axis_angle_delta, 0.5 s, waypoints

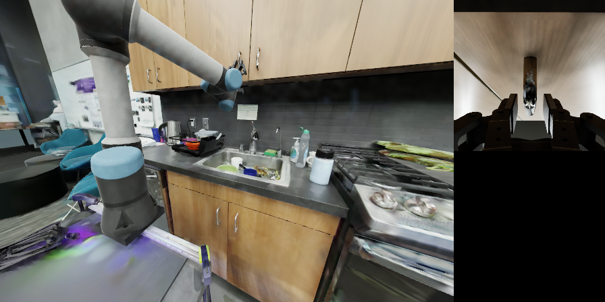R 592 -183 592, 53 -5 85, 9 100 1, 26. Camera -223 -415 302, 91 33 -27, 34 -94 2

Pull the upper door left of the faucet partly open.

position: 0.0 0.0 0.2; rotation: -0.92 -0.40 -0.03 0.5; gripper: 1.0
